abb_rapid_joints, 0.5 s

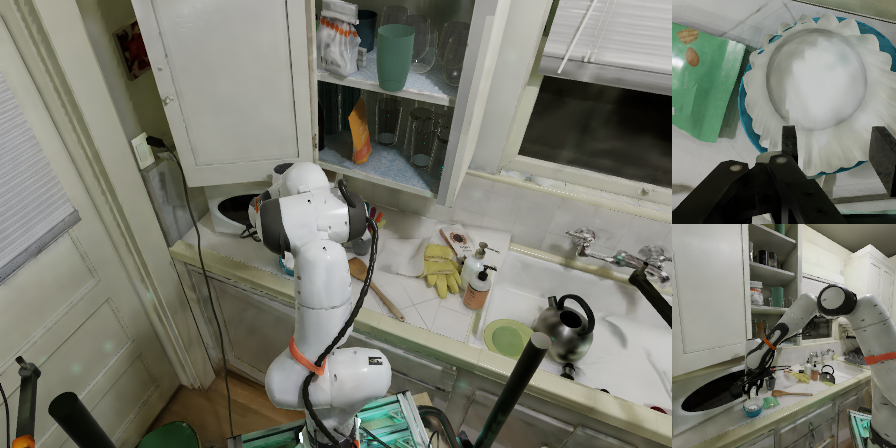R joints -8 23 6 -115 -6 141 30, 618 -24 103, 6 -3 -100, 47 88 0, 46. Camera -440 91 1193, 71 -17 -68, -24 -97 0
MoveAbsJ [-7.8,22.6,6.2,-115.4,-6.3,141.4,30.3], vmax, fine, tool0;
g_MoveTo 46.4;

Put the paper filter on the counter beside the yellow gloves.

MoveAbsJ [-7.2,29.0,5.6,-116.5,-8.2,148.8,32.1], vmax, fine, tool0;
g_MoveTo 46.3;
